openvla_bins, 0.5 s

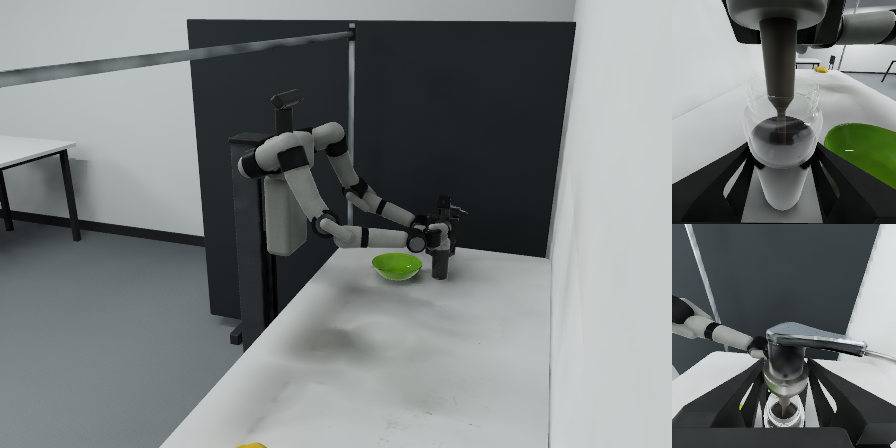R 369 -20 2026, 21 -34 92, 98 7 -19, 52. L 366 103 2067, -14 43 -89, -99 -5 14, 58. Base. Camera 898, 0 -94 -34

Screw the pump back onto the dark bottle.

128 138 132 128 128 129 32 128 128 128 128 128 128 49 128 128 128
